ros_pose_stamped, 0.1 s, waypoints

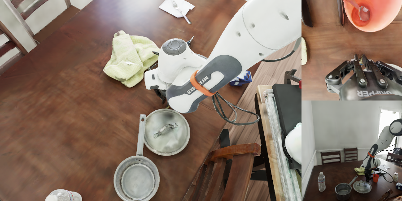R 505 -172 30, 0 0 -100, -84 55 0, 21. Camera 539 233 825, 4 -46 -89, -100 -8 0
pose: {position: {x: 0.5049, y: -0.1720, z: 0.0300}, orientation: {x: 0.475, y: -0.880, z: -0.002, w: 0.001}}
gripper: {position: 0.0206}

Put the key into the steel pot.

pose: {position: {x: 0.4912, y: -0.1637, z: 0.0353}, orientation: {x: 0.465, y: -0.885, z: -0.002, w: 0.000}}
gripper: {position: 0.0211}
